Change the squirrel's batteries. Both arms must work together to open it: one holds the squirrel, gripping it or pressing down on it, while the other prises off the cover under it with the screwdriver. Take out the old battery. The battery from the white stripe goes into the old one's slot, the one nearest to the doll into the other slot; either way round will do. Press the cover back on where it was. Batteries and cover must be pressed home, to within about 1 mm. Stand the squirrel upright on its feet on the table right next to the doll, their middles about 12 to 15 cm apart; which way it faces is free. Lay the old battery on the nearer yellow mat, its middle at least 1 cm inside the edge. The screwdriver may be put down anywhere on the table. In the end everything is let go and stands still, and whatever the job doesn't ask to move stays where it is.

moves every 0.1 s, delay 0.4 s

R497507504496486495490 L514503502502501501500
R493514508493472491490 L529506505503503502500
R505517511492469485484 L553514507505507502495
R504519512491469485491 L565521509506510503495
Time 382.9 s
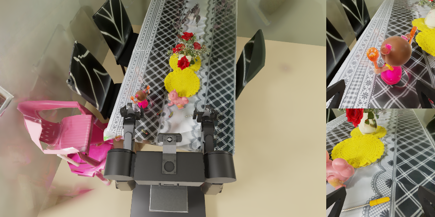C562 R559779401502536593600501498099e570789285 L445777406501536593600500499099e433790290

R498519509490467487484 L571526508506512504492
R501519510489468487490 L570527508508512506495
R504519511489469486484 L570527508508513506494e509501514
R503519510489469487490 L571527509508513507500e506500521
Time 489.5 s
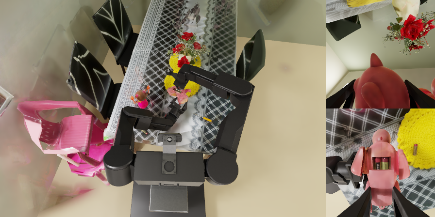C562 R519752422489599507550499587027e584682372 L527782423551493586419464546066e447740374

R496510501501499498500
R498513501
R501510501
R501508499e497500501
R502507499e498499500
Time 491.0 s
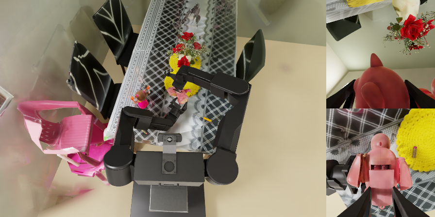C562 R517755424490599509549497587027e581683373 L527782423551493586419464546066e447740374

R502507499499500500510
R502507499499500499506
R502506498
R501505499
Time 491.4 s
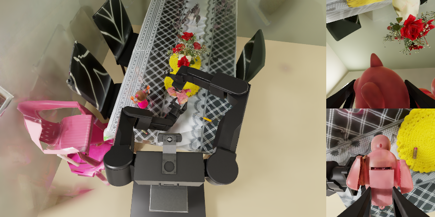C562 R517756424490599509550497587029e580683373 L527782423551493586419464546066e447740374

R501503500
R500498500498500496500
R499494500496500493500
R495490502496500492500
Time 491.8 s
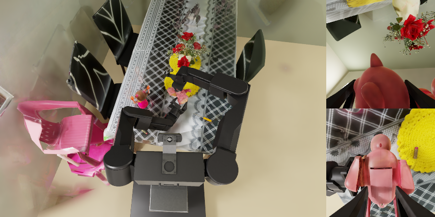C562 R517757424490599509550497587037e580684374 L527782423551493586419464546066e447740374

R495487504497500492500e474481502
R497488505499500496500e482482500
R501490506
R502496502
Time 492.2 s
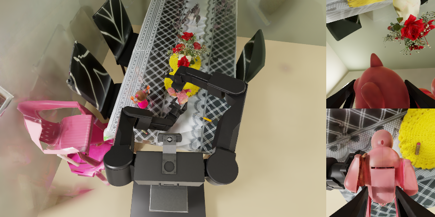C562 R518758423497600504549498587037e577683375 L528782423551493586419464546066e447740374

R502497501
R501497501
R501498501
R501498501
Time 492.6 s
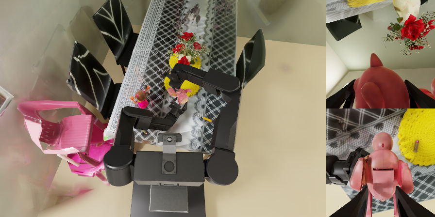C562 R516755424503600502548497588037e571679375 L528782423551493586419464546066e447740374

R501498501
R501498501
R501499501
hold
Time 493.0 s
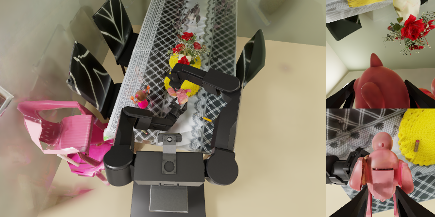C562 R516755424503600502549497587037e571679375 L528782423551493586419464546066e447740374

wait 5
R501500500500500500495
R501500500500500500495
R500501500500500500492
R499501500500500500492e495493499
R499505500500500500492e494494500
R501507501501499499492
R496510498500499500492
R496512497500499500492
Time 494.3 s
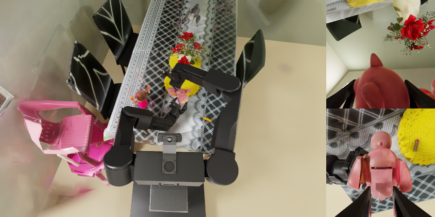C562 R517755424502600501549498587028e571679375 L528782423551493586419464546066e447740374

R495514496499499500494
R494516494499499500495
R494517494499499500495
R495517494499498499495
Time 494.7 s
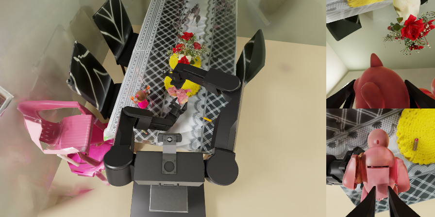C562 R518756425502600502550497587015e571678375 L528782423551493586419464546066e447740374

R496514494
R496512494 L501498500
R496511494 L501497501
R496511494 L501497500
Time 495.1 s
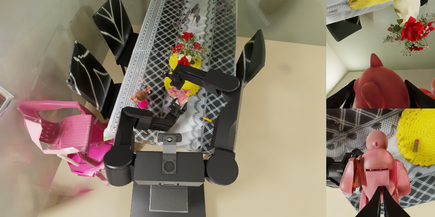C562 R518758425502600503550497586002e571679375 L527783423551494586419465546066e447741374

R496511494 L501497501
R496511494 L501497500
R497510495 L501497500
R497509495 L501497500
R497506496 L501497501
R497505496 L501497501
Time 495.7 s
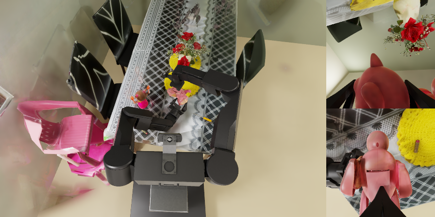C562 R517759425502600503550496587000e570679376 L527784423551495586419464546066e447741374

R497508496 L501497501
R498510496 L501497501
R498510496 L501497501
R498509496 L501497501
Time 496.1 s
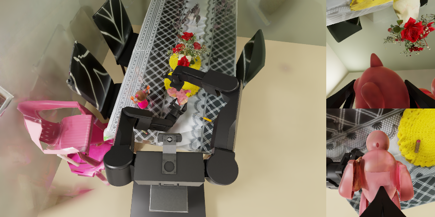C562 R517760424503600503550496587000e570680376 L527784423551495586419464546066e447741374

R498509496 L501497501
R498509496 L501497501
R498509496 L501497501
R498509496 L501497501
R498509496 L501497501
R498509496 L501497501
R498509496 L501497501
R498509496 L501497501
R497501496 L501497501
R497493496 L501497501
R497482496 L500498501
R496472497
R509468493 L487502492490498487490
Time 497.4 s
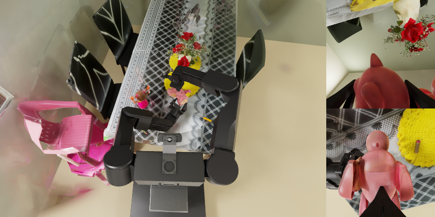C562 R517761425503600503550496587000e570680376 L527784423551495586419464546066e447741374

R524467490 L474506482481497475490
R545475486 L462510477476496466490
R557484485 L461516476474496463490
R556489482 L469512476475496460490
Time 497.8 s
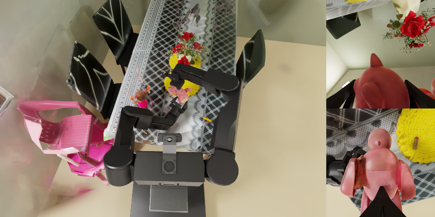C562 R518756424505600502550496587000e571677375 L528779424551491585418467546066e445741373

R550489481 L475506476477496459490
R533487485 L476506478479496459490
R523486488 L475505480481496459490
R512489493 L474508482481495459490
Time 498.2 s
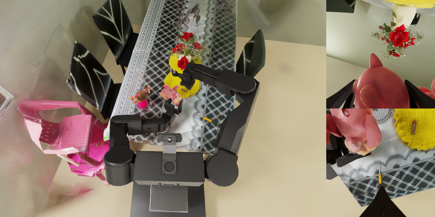C562 R535750418503600501550498587000e586672368 L517778420543493590413523543066e429751364

R504491496 L475508481482495458490
R500493499 L476508481484495458490
R499493499 L476507481485495458490
R499493500 L476507482486494458490
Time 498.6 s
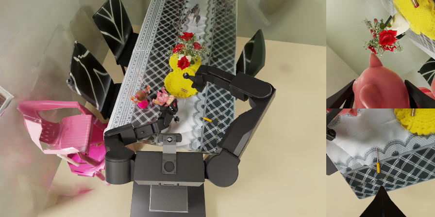C562 R548748413503600500550498587000e598671361 L508775416534496594442578524066e419764349

R500493500 L478505482488494458490
R500494500 L481504482490495457490
R500496500 L483502482491495455490
L480502483492495455490
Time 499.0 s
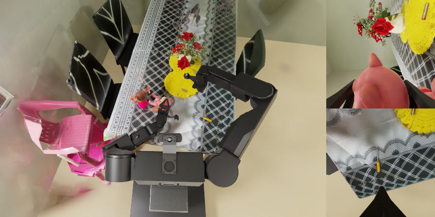C562 R549748413503600501550498587000e599670361 L497775413524499597499600501066e415774333

L478500484494494456490
L471498485496493456490
L468497485497493456490
L453496486499495474490e488501463
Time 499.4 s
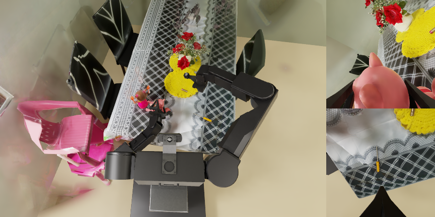C562 R548746413503600501549498587000e599670360 L487774410514502599558581490066e417781318

L442496487500498491490e465489467
L445505489
L456515491
L484527491
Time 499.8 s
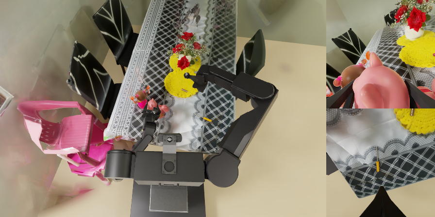C562 R549746413503600501549497587000e599670360 L474774409506505600594533492066e419785306

L496537491497501501490
L500538492496501501490
L501533492496501500490
L504527491497501499490
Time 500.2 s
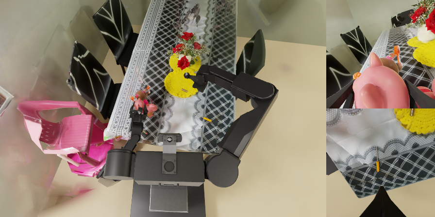C562 R549746413503600502549497587000e599669360 L455772408504501600596527496066e409781299

L505525491497502499490
L505525491497502500490
L504525491497501500490
L505526490497501500490
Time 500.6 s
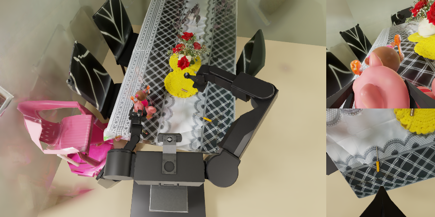C562 R549746413503600502549497587000e599669360 L453780409504502600596529495066e408781298

L506525490497501499490
L505521490497501499490
L505517490497501499490
L506514489497502499490
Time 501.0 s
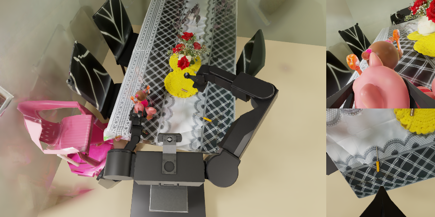C562 R549746413503600502549497587000e599669360 L453784409505501600596529495066e409782297

L506513489498502499490
L505513489
L505513490497501500490
L504511492
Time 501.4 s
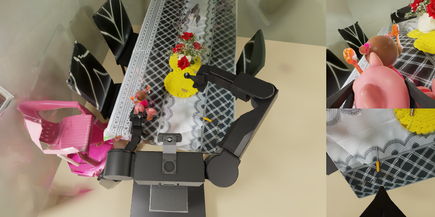C562 R549746413503600502549497587000e599669360 L453787409504502600596529495066e410782297

L503505496
L502503497
L501503498
L502503498
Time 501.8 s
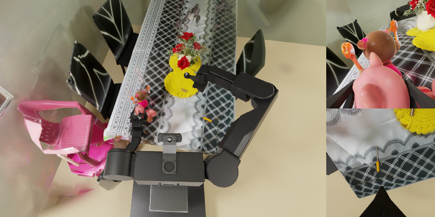C562 R549746413503600502549497587000e599669360 L453789407505504600596528495066e410782296

L501503498
L501503498
L501503498
L501502498
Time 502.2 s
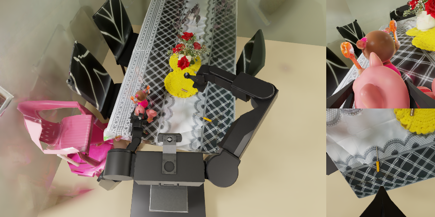C562 R549746413503600502549497587000e599669360 L454789407505504600596528495066e410782296

L501502498
L501502499
L500502500500501500527
L500501500500501500527
L499501500500500500525
L495497503501499500507
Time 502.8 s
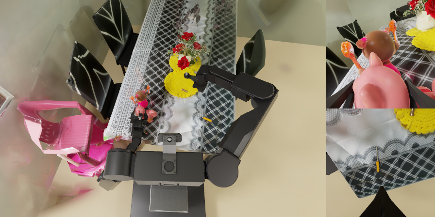C562 R549746413503600502549497587000e599669360 L454789407505503600596528495066e410782295

L496496504
L496497504
L497498502
L497498490
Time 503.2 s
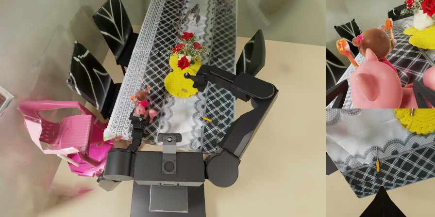C562 R549746413503600502549497587000e599669360 L455790405506505600596528493091e410782295

L497497477
L498495465
L501490461
L502481461
L502475460
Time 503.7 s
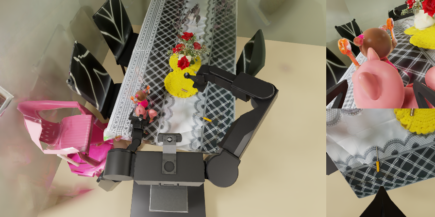C562 R549746413503600502549497587000e599669360 L454791404506505600596528493091e409782293

L502481474
L502487490
L501491500
L501491501
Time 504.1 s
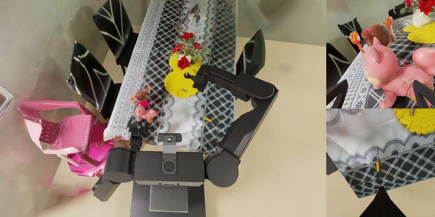C562 R549746413503600502549497587000e599669360 L453789390505506600596529493091e406779282

L501491501
L501491501
L501493501
L500495501
L500497501
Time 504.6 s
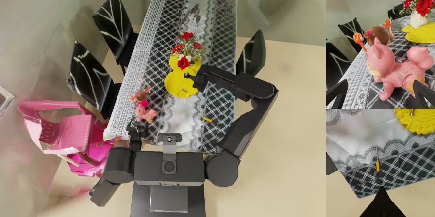C562 R549746413503600502549497587000e599669360 L453788385506506600596528492091e405778277

hold
hold
hold
hold
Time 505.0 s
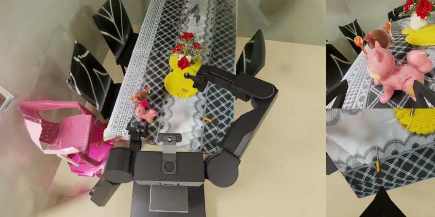C562 R549746413503600502549497587000e599669360 L453786385506505600596528493091e405778277

hold
hold
hold
hold
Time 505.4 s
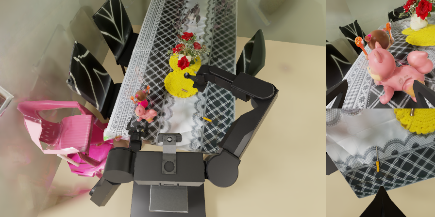C562 R549746413503600502549497587000e599669360 L453786385506504600596528493091e405778277

hold
hold
hold
hold
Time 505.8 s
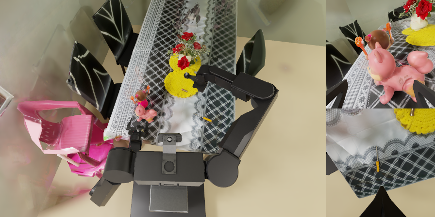C562 R549746413503600502549497587000e599669360 L453786385506504600596528493091e405778277

hold
hold
hold
hold
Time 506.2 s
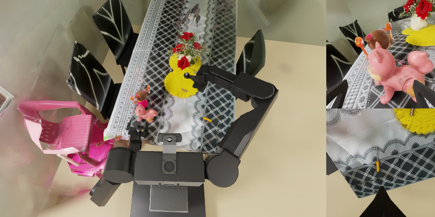C562 R549746413503600502549497587000e599669360 L453786385506504600596528493091e405778277

done
